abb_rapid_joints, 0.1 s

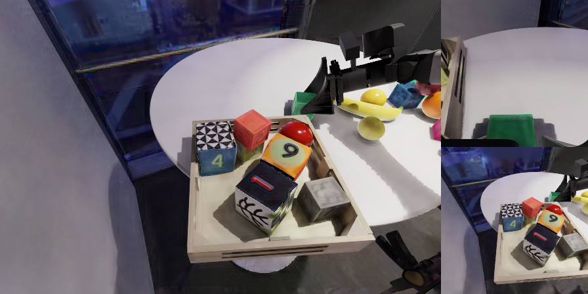R joints 1 148 122 -8 -47 -26, 635 121 30, 55 74 -39, 80 -60 -1, 68. Camera 279 527 380, 63 -26 -73, -40 -92 -2
MoveAbsJ [0.9,148.4,121.9,-8.1,-47.0,-25.9], vmax, fine, tool0;
g_MoveTo 67.6;

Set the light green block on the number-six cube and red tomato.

MoveAbsJ [0.9,148.4,121.9,-8.1,-47.0,-25.8], vmax, fine, tool0;
g_MoveTo 50.6;
